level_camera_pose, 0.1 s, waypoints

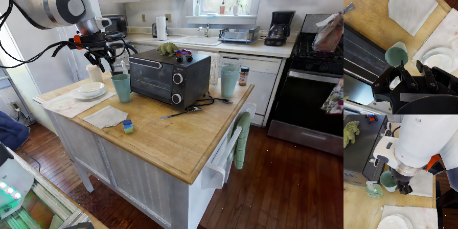R -308 242 787, 12 97 20, -99 11 3, 44. Camera 413, -2 54 84, 100 4 0
R423560447512597520401511503044

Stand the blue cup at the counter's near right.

R423561446513597520401512503044
